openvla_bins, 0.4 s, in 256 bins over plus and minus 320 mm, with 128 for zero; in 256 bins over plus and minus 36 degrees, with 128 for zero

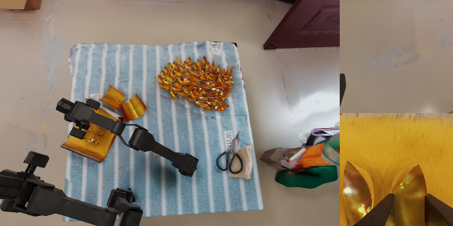R -407 40 1037, -28 17 94, 35 -90 27, 19. L -516 216 730, -72 -7 69, 34 -90 26, 86. Camera 1062, 0 -27 -96

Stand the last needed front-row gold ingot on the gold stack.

128 129 131 128 128 128 57 128 128 128 128 128 128 255
